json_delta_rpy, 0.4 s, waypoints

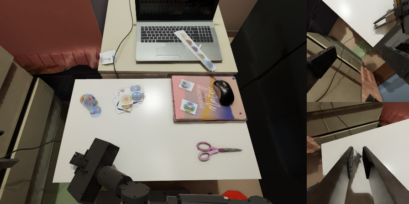R 363 205 33, 30 71 -64, 92 -39 0, 15. L 375 326 192, 7 -7 -99, -75 -66 0, 86. Camera 313 -39 599, 41 -3 -91, -2 -100 2

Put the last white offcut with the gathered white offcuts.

{"right": {"position": {"x": -0.7, "y": -0.1, "z": -9.1}, "grip": 0.31}, "left": {"grip": 1.00}}
